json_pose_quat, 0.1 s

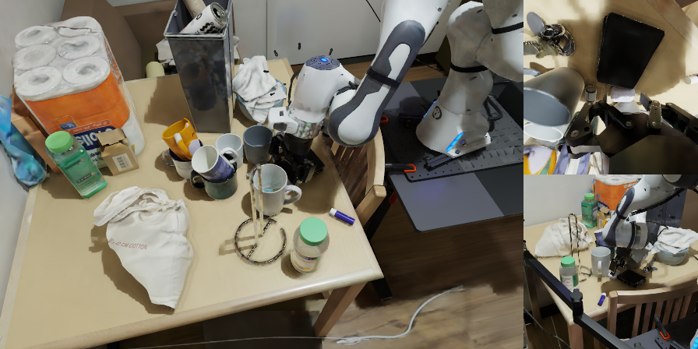R 528 89 37, 22 13 -97, -51 86 0, 75. Camera 692 619 802, -11 -58 -81, -98 19 -1
{"arm": {"position": [0.528, 0.089, 0.037], "rotation": [0.125, -0.260, 0.957, 0.034], "gripper": 0.075}}

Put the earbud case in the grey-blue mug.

{"arm": {"position": [0.534, 0.095, 0.022], "rotation": [0.123, -0.244, 0.961, 0.033], "gripper": 0.076}}
